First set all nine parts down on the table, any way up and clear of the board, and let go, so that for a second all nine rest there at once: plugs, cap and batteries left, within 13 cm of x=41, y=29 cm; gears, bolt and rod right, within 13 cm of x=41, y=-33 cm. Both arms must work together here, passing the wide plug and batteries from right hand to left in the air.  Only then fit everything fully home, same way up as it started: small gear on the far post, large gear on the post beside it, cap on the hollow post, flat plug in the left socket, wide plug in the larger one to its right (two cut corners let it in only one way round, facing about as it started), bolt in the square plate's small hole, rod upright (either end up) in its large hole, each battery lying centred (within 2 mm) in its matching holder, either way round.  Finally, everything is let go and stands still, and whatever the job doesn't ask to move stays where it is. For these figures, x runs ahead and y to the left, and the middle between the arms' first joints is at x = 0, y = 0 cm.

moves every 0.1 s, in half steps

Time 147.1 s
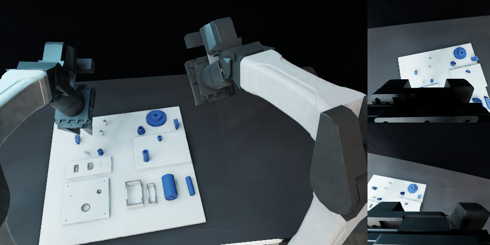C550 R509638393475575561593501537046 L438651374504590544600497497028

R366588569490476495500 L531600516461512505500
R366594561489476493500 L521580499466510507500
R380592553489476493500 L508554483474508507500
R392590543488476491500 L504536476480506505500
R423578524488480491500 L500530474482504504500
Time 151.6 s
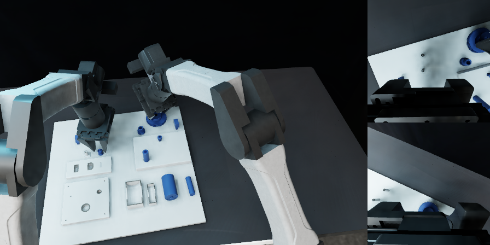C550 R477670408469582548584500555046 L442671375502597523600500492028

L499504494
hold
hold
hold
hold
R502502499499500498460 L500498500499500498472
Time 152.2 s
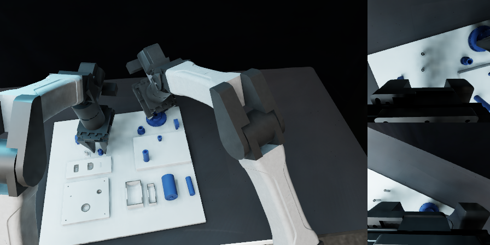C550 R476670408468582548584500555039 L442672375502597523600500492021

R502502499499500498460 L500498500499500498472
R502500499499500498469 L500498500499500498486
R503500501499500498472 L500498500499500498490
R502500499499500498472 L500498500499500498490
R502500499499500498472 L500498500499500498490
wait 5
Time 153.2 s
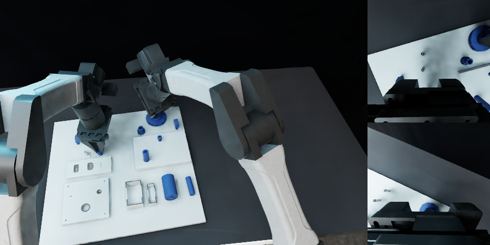C550 R476670409468582548583500555030 L442672374502597523600500492011

hold
hold
hold
hold
hold
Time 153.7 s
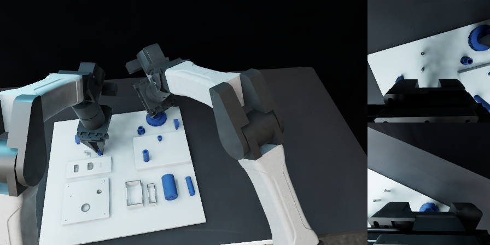C550 R476670408468582548583500555030 L442671374502597522600500492011

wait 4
R502486499 L500486500
R501472502 L500472500
R499456503 L497454499
R495440508 L493440500
R501428509506500506490 L480432498
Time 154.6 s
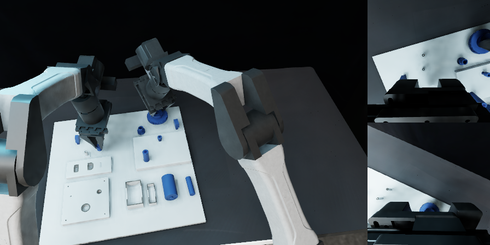C550 R477667408470584545583500555030 L442666376502598522600500492011

R508422509506500506490 L467424497500498500490
R523418507506502506490 L444440497502490499490
R534406510507504507490 L431456498504486500490
R553410514511510510490 L404476501504476500490
R574410520515518512490 L383482509507470500490
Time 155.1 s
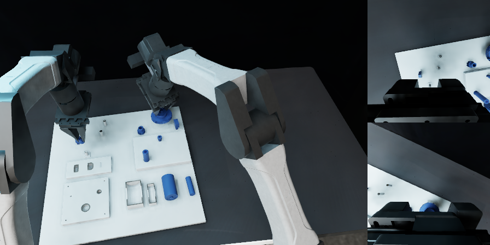C550 R482664406474587542584499554030 L428660377499598522600500504011

R604416523518526515490 L363484519513464502490
R625432524521532515490 L353492525513460502490
R639446532526538515490 L372502525511464503490
R646450539528542515490 L391512525508468502490
R648448545533544515490 L423526520506478501490
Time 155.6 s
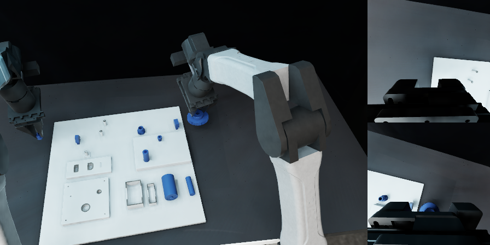C550 R511664404484588545593498536030 L401660379493597525596499529011

R648442550536544516490 L442534520504484502490
R643440548536542513490 L460544515503492501490
R637442547536542513490 L467550516501494502490
R615446542535534511490 L477540516
R596452537532528511490 L482530513503498501490
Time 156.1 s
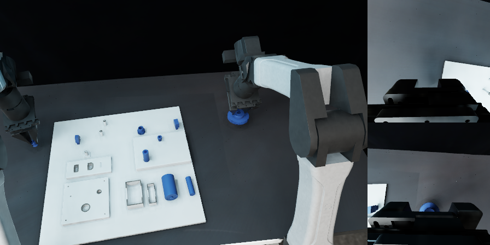C550 R541665406496585552599498512030 L395669379493598521594499534011

R570470534529520508490 L488520512
R552488531526514508490 L491516512504500502490
R537496529523508507490 L493516511
R527502528520504506490 L494520509501500502490
R515498528518502506490 L493520507
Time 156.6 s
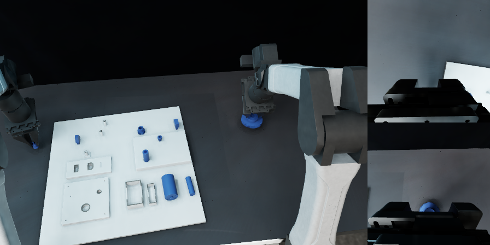C550 R550669406500584554600498504030 L395671380493598520594499534011

R507500526516500507490 L493518507
R504504521513500506490 L494512509
R503508517510500505490 L492506510
R502508515509500506490 L492506510
R503506517509500506490 L492506510
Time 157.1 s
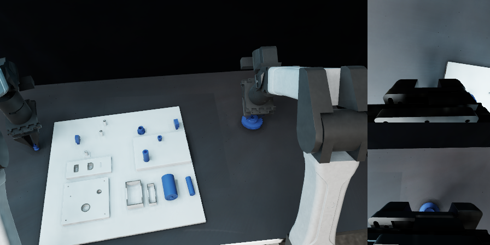C550 R551671407500584554600498504030 L395672379494598519594499534011

R503502517510500505490 L492506510
R503500517510500505490 L493506507
R503500517510500505490 L495506503
R503500517510500505490 L496506498
R504500514510500505490 L499506494
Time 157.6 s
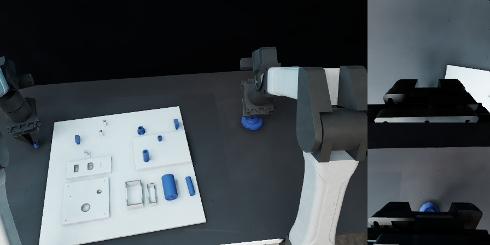C550 R551672407500584554600498504030 L394672382492597523594499534011

R504500514510500505490 L500506493
R504500514510500505490 L502506492
R504500514509500506490 L502506492
R503500512508500505490 L503504493
R503498508505500504490 L502502496
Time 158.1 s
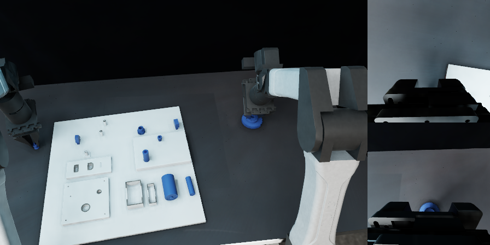C550 R551672409499583556600499504030 L395673381493597522594499534011

R500498504
hold
hold
hold
hold
R500494500500500500517 L502500499499500498518
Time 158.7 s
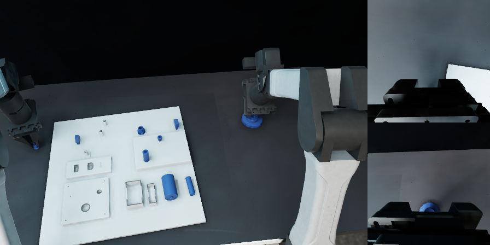C550 R551672409498582557600500504030 L394673381493597522594499534011

R500490500500500500517 L500500500499500498518
R500490500500500500517 L500500500499500498517
R500490500
R500490500 L498494501
R500490500 L498492501
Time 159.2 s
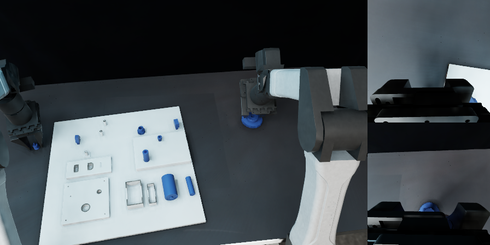C550 R551672409498582557600500504046 L395674380493598521594499534028

R500478500 L498478501
R500466500 L498462504503500501500
R490434499 L503436505
R482400502 L509416506
R463384504506498499500 L522400505
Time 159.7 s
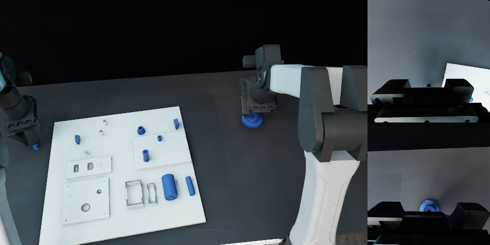C550 R551669408498584554600500504046 L394668381493598520594499534028

R450378498509496499500 L534390505
R423406489507490500500 L553406502504506502500
R406436481503484501500 L575420503506510501500
R383462474500478500500 L599442507508518502500
R363472472502472499500 L609450513514524503500
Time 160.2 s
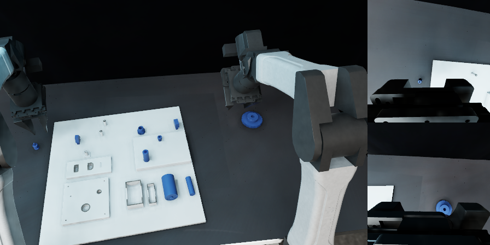C550 R534659406490584553599501517046 L404659383495598520597499526028

R342472473503468498500 L614458517518528503500
R333472476504466500500 L611466523523530502500
R332476479504466500500 L587468531524524501500
R336492479502466499500 L564468531523518502500
R339506472496468498500 L533464527523510502500
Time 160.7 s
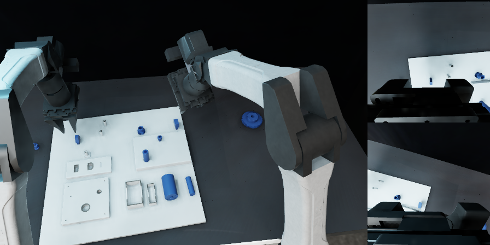C550 R499656400474582551590501544046 L422660384498597522599499510028

R341512467495466496500 L515462521520506502500
R352508469495468496500 L509462515517504501500
R364502471498470497500 L508460514517502501500
R401500477498478497500 L508460514517502501500
R429500480498482497500 L508460514517502501500
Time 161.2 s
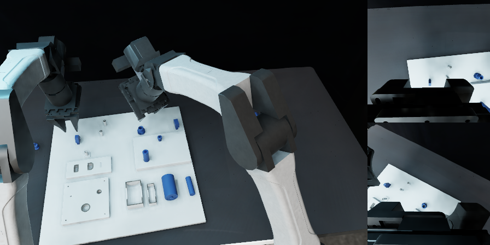C550 R470658396465583544579500562046 L423659384498597525600500509028

R464502484497490495500 L507462512514502501500
R484502489497494495500 L508472509510502501500
R493502493 L508490505
R493500493 L504504500
R491498496 L501508497
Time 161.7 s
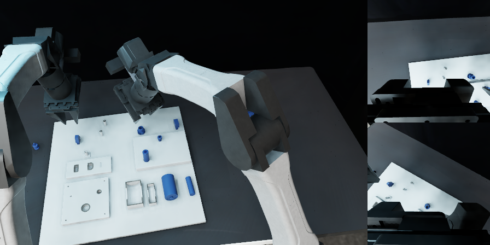C550 R469659395465584542577500563046 L424654386498595532600499508028

R491498496 L498508497
R491498496 L498508497
R494500494 L498508497
R494502494 L498508497
L498508497
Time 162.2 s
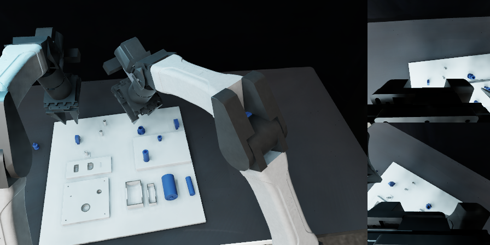C550 R467658394465584541576500564046 L424654386498595532600499508028

L498508497
L499508498
R502498503 L498508497
R502498503 L499508498
L499508498
L499506498
L499506498
L499506498
L499506498
L501506497
hold
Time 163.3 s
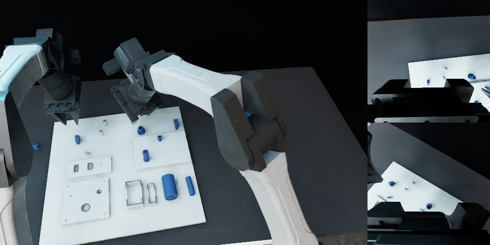C550 R467659394465584541576500565046 L424655386498595531600500508028

hold
hold
R498498501501500502485 L499514498497500499500
R498498501501500502485 L499530498494498499500
R498512504500500500500 L501550497490498499500
R496526505499500498505 L500562496487498498500
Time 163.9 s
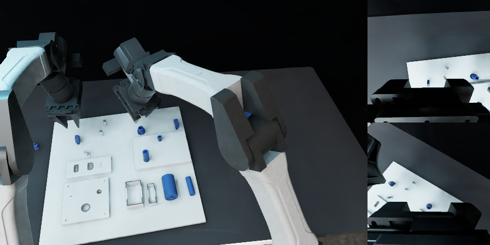C550 R467659394465584541576500565033 L424657386498596528600500508028

R497528507 L501552497490498499500
R495538508 L500540500493498500500
R492538510 L501526502
R490536511500500500500 L500520504500498500500
R492538510 L499518506
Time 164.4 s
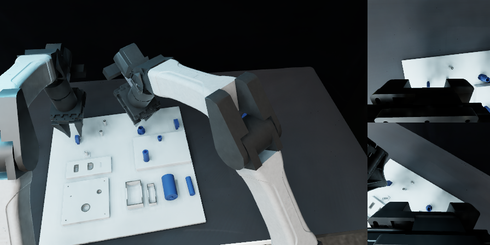C550 R467664394466585540576500565030 L424666384499598521600500508028

R495534508 L500518507500498500500
R494528509 L500520507
R492522510 L501522509
R492524510 L499520510500498500500
R495530508 L499520510
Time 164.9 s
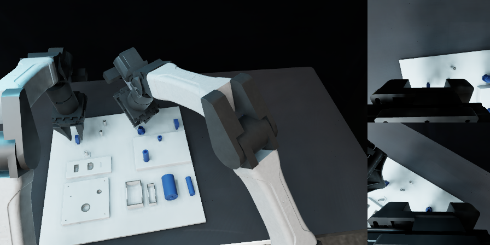C550 R466667395466585540576500565030 L424669383499598518600500508028

R498530504 L499516510
R500526500 L500506512
R501524497 L499500514507498500500
R502524496 L499500514507498500500
R503524498 L499500514507498500500
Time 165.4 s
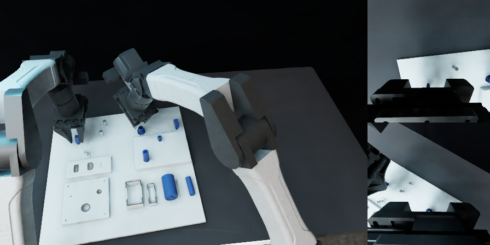C550 R465667396466585540576500565030 L424671383499599517600500508028

R503524498 L499500514507498500500
R502522496 L500500512504498500500
R501516497 L500500507
R500506500
hold
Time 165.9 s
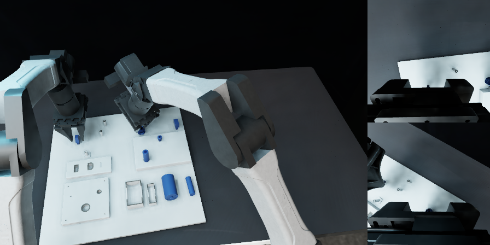C550 R466671395467586539576500565030 L424671384499598519600500508028

R499496503
hold
hold
hold
R500498500499500498470 L500500500500500500472
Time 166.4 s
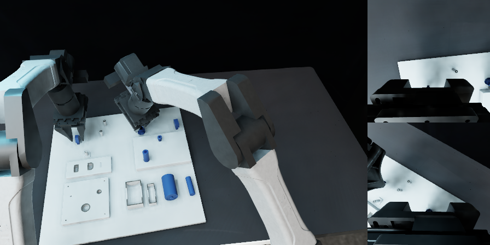C550 R466671395466585540576500565024 L424671385499598519600499509021

R500498500499500498470 L500498500500500500472
R500496500499500498484 L500498500500500500486
R500498500499500498488 L500498500500500500493
R500498500499500498488 L500498500500500500493
R502498499499500498489 L500498500500500500493
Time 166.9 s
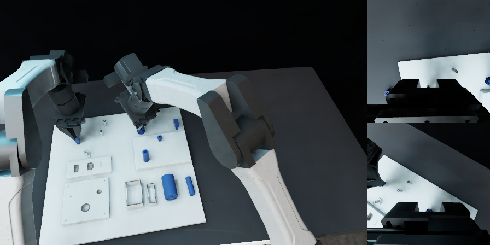C550 R466671396466585540576500565013 L424671385499598519600500509007

R503498498
R503498498
hold
hold
hold
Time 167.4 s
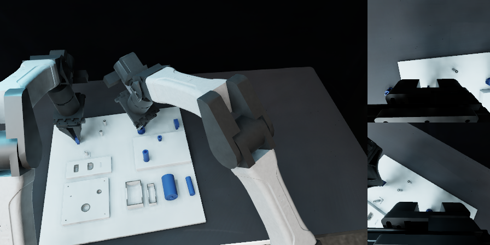C550 R466670395467586539576500565013 L424671385499598519600500509007

hold
R500486500 L500486500
R498472501 L500474500
R498456501 L499458498
R499446503 L497448495
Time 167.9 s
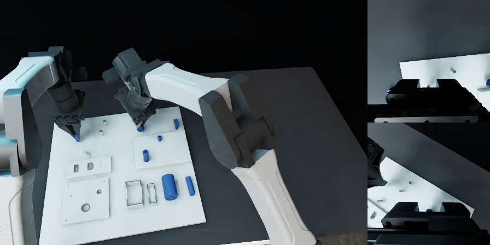C550 R465667396467586539576500565013 L424668386499598520600500509007

R510442501 L490440487
R520438497 L485434479
R535436495497502499490 L468444471500494500493
R546430498498504501490 L453454466500490500493
R564438505502512503490 L434462458506482501493
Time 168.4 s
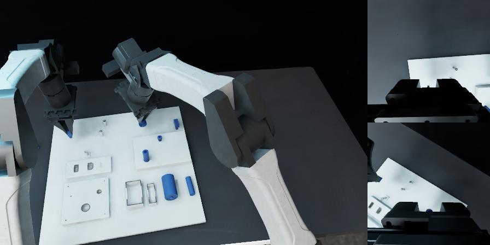C550 R467662395469587537576499565013 L421663385498598518599500512007

R575436510506516506490 L423466451510478501493
R561438507510514508490 L439468462511482503493
R563448511511516510490 L445468483518482506493
R568460515514520510490 L449470494520484506493
R577468518514524510490 L450474488520484506493
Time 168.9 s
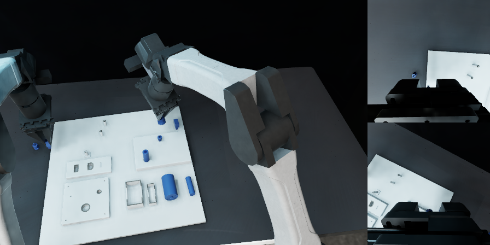C550 R481660395474589538581499558013 L408664376496598517597500525007

R584466526516526511490 L456478490518486506493
R584460533520528513490 L454482491517486504493
R584456533523528514490 L459486495515490505493
R553454528520522513490 L476482499515494505493
R553456528522522512490 L483486499512498504493
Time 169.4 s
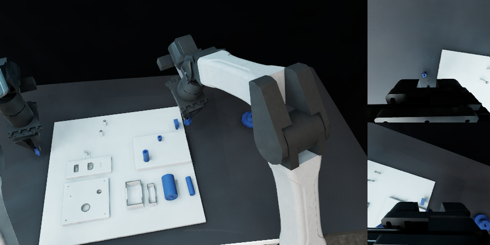C550 R501661398480588542589499545013 L400667372494598518594499534007

R558460530522522512490 L486490499511500503493
R577466523518526510490 L485498498508500502493
R562462525518522510490 L486494497508500502493
R563462527520522509490 L490494499507502503493
R563464522520522509490 L494494499504502502493
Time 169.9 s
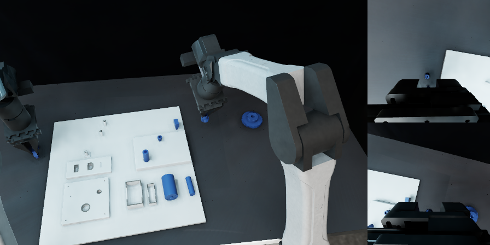C550 R514662400484587547594499534013 L398669372493598519594499535007

R571466520520524509490 L496496498
R579470522519526507490 L498500497
R580474523519524507490 L497506495501504502493
R564492519516518507490 L499508494
R547504516515512505490 L499510494498504501493
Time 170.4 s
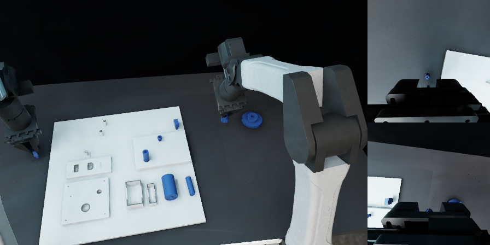C550 R528664402490586549597499522013 L398670372493598520594499535007

R529506513513508506490 L500512493
R516506514513504506490 L499514491497504499493
R511506514512502504490 L499516491
R510506513510500505490 L501518490
R507510507507500503490 L499518491496504500493
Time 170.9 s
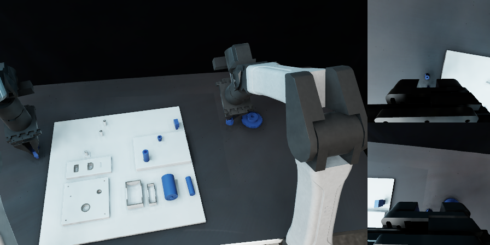C550 R533667402491585551598499519013 L398670372493598519594499535007

R505514504 L501520490
R503518501502500503490 L501518490
R502524499 L499514491
R503526498499500503490 L499512491
R503524498 L500512493
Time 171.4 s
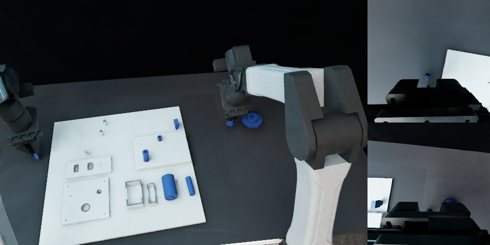C550 R533669403491586551598498519013 L399671371494598518594499535007

R503522498499500503490 L500510493
R503518498 L500506496
R502516499
R502512499
R503510501
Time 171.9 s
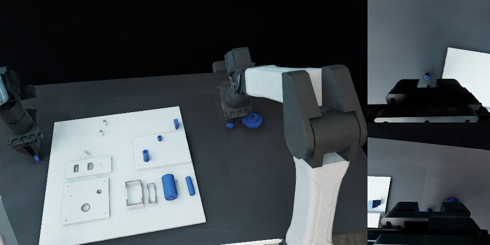C550 R533671402492586550598498519013 L399672371494598518594500534007

R503510501
R503510501
R502510499
R502506499
hold
R498496504
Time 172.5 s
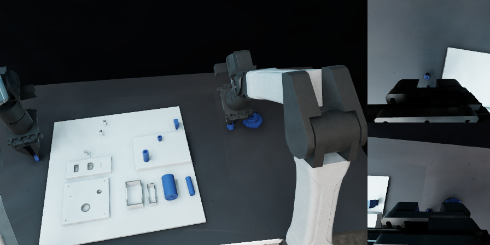C550 R534672402491586550598499519013 L399672371494598518594500533007

R498498501
hold
hold
hold
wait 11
R500496500499500498519 L500492500499498498519
